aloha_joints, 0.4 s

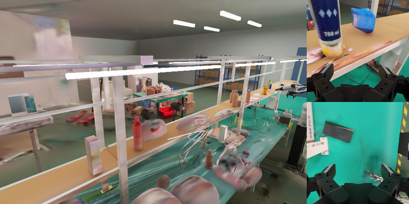R joints 0 -40 0 -152 0 113 46, 341 -309 311, 2 0 -100, -100 2 -2, 85. L joints 17 -43 -28 -144 -86 143 33, 488 126 512, 73 -55 -41, -59 -81 3, 85. Camera -288 3945 1160, 73 -63 -27, -66 -75 0
[0.294, -0.756, -0.490, -2.513, -1.506, 2.498, 0.569, 1.00, 0.001, -0.700, 0.005, -2.658, 0.000, 1.980, 0.804, 1.00]

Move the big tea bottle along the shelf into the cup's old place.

[0.688, -0.792, -0.766, -2.180, -0.981, 2.537, -0.250, 1.00, 0.001, -0.700, 0.005, -2.658, 0.000, 1.980, 0.804, 1.00]
